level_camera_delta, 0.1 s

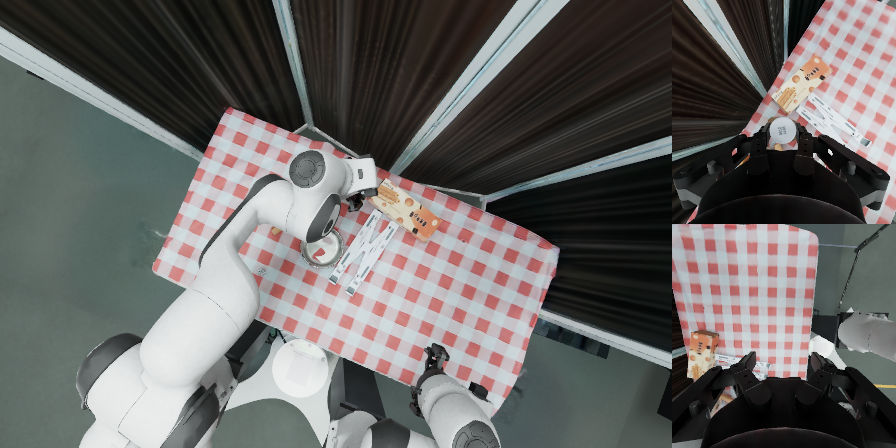R 198 828 -297, 1 100 -2, -37 -2 -93, 85. L 60 926 140, 34 94 4, 13 0 -99, 38. Camera 1143, 0 100 5, 100 0 0

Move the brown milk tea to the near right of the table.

L486446493500500501462
